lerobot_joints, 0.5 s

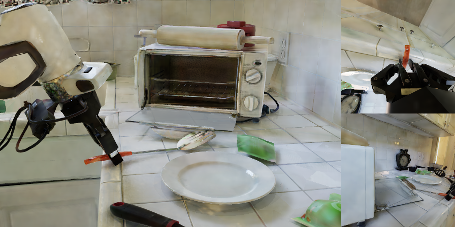R joints -5 -25 21 -174 8 176 10, 403 67 14, 44 -1 -90, 3 100 0, 28. Camera 172 -631 330, 45 85 -29, 88 -47 0
{"j1.pos": -5.3, "j2.pos": -24.6, "j3.pos": 21.0, "j4.pos": -173.5, "j5.pos": 8.3, "j6.pos": 176.1, "j7.pos": 10.1, "grip.pos": 32}

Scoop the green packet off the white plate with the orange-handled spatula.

{"j1.pos": -5.6, "j2.pos": -24.0, "j3.pos": 21.3, "j4.pos": -173.7, "j5.pos": 8.1, "j6.pos": 177.0, "j7.pos": 10.3, "grip.pos": 0}
